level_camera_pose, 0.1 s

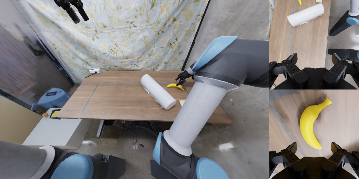R 443 551 631, -39 91 12, -29 1 -96, 85. L -214 21 419, 31 95 2, 7 0 -100, 85. Camera 630, -1 72 69, 100 2 0
R611638408461591512471501404085 L447505355531595502507500400085

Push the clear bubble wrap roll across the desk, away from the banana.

R585641405460591495514500401085 L447505355531595502506500400085
